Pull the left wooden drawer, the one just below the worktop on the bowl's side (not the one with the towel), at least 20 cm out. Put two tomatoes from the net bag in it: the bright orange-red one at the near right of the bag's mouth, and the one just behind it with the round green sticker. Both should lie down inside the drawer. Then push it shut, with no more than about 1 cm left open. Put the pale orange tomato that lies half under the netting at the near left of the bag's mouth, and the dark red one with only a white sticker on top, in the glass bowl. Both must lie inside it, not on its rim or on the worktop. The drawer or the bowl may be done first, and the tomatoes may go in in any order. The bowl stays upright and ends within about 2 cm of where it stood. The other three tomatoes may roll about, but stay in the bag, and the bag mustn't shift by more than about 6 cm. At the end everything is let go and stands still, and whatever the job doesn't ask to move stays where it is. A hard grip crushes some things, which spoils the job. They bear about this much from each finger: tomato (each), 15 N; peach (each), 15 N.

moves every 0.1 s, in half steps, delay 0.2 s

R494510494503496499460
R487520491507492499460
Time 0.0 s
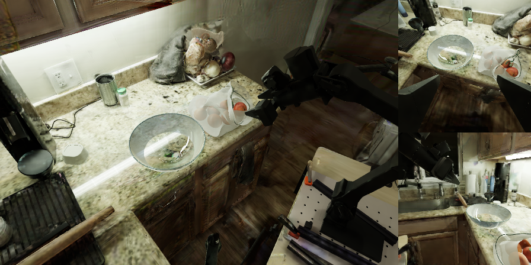C546 R538625397434563540552499585086

R473544478517482498460
R463562468525472496481
R449586456532464495500
R439598448537462495500
R435606444540462497500
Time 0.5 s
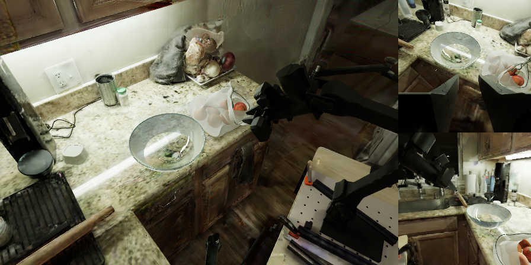C546 R531638391429559537535484592031

R437602445540462497500
R437604445540464497500
R437606445539466499500
R435606444538470501500
R435604444536472501500
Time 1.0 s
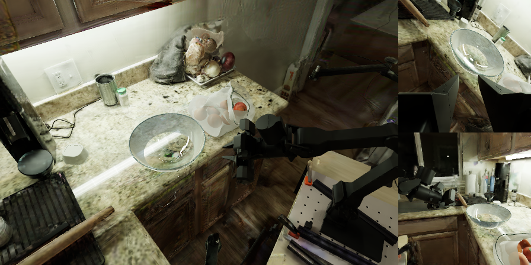C546 R514665377418549530503451587029

R436606446535474503500
R438610450533476502500
R438612459537480502500
R437612465539484503500
R441614483547488506500
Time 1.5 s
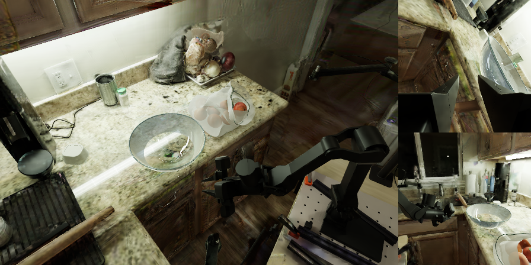C546 R499693364412540524485427567029

R444618499552492506500
R452616524549500502500
R456614542543506501500
R456598542536508501500
R455580537531508501500
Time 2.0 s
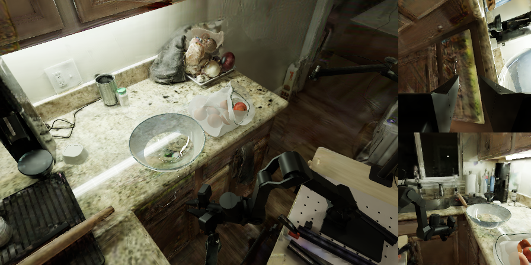C546 R486723366409527533484407532029

R463552521521504500500
R474532513512502500500
R489514508
R496502503
hold
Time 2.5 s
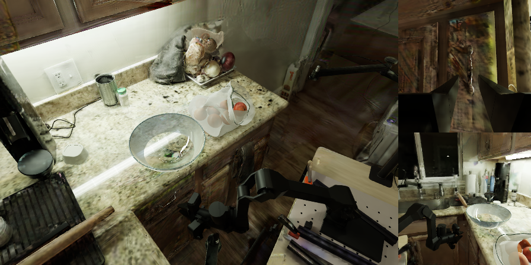C546 R478736372410520539485403516029

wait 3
R490500506
R482498513
R469498519
R462500523
R463500521
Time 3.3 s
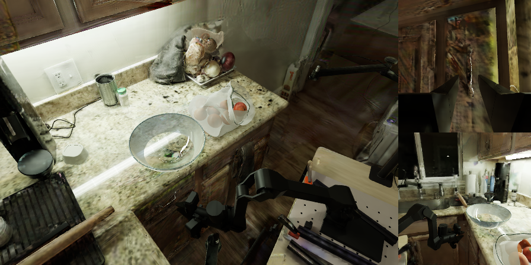C546 R475736374411520540485402516029

R469502515
R476504510
R479504509
R488502505
R496504503
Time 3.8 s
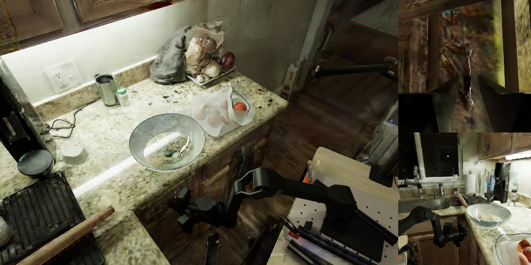C546 R468737378411520540485403516029

R498502499500500500471
R498500499500500500471
R499498502500500500485
R500498500500500500491
R498496499500500500491
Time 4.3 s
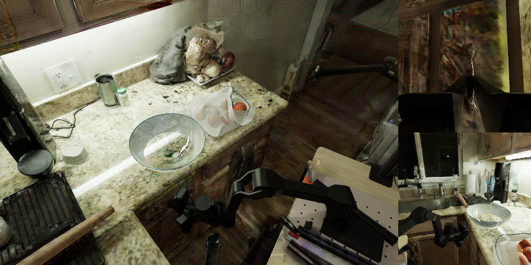C546 R467738378411521540484403516009

R498498499502498501491
hold
hold
R505498496498500499491
R509498489
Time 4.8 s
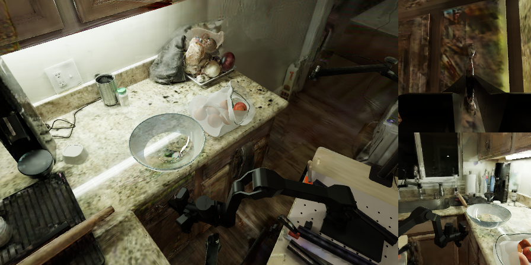C546 R467738378410521539484403516009

R522500473496498498491
R533502461495496497491
R547504444484494491491
R555504437475494486491
R561508431470494484492
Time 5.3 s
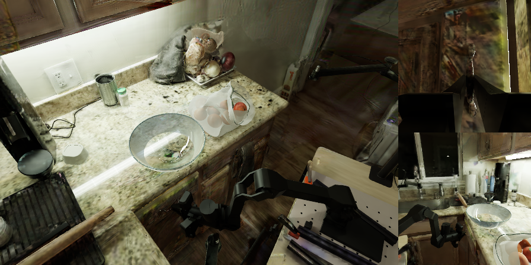C546 R474738371411526536480404520009

R560506428470492484492
R563508427472492480492
R563508427473494478492
R563506427473496478492
R563506427475496479493
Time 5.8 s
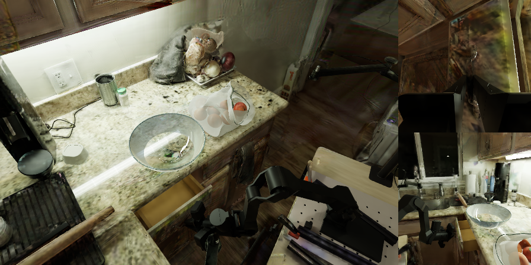C546 R489738353415547524465416541008

R563506427478496481493
R563508427483496481493
R553506438489498487493
R544506449492500493493
R530504466495498497493
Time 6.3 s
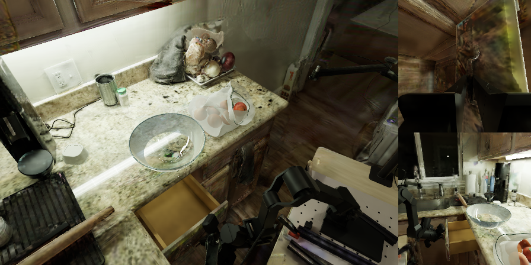C546 R504738336423562514453429553007

R520504477
R511506488
R507506495
R502504496
R502504496
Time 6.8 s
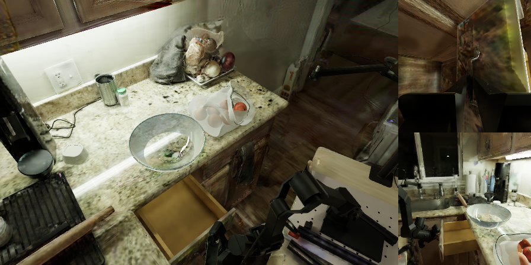C546 R508738332423562513453430554007

R502504496
R502504496
R502504496
hold
R504502497
R502502496498500499516
R503502499499500497516
R503500499500500500515
hold
R511490501
R523486499
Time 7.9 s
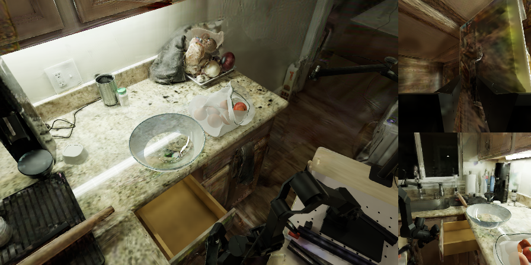C546 R508738330423563511452431555022

R541462495499500497500
R551438494
R537410504499500493500
R515388515500498491500
R501374530499498486500
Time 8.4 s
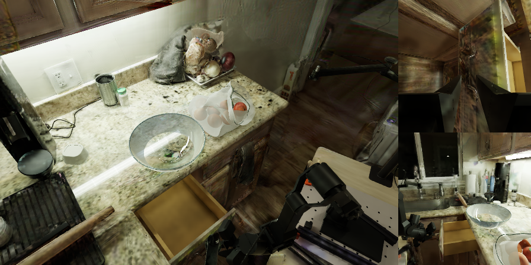C546 R516725330424564511451432555022

R500372537499500486500
R504384566497508485540
R512400589496514486540
R520420612495522488540
R524434618494524490518
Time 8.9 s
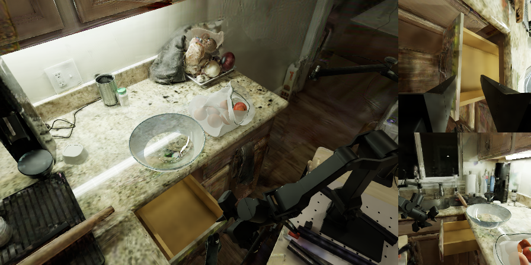C546 R517696344434574513445440559058

R526446626494528490500
R525450628494530490500
R527450629491532491500
R527452629490532492500
R528452627489530494500
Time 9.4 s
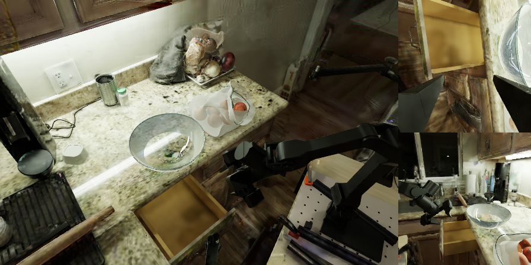C546 R523682375445580524457449574076

R531458627489530494500
R532462628489530496500
R536466629489528496500
R541474628488526498500
R544480627488526498500
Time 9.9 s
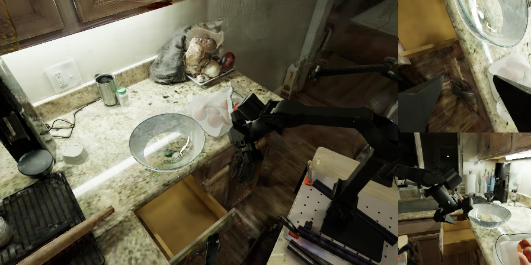C546 R531671407456585529477458588076

R549492627487526499500
R551498627487526502500
R556504627487522502500
R559508624487522502500
R555514624488518505500
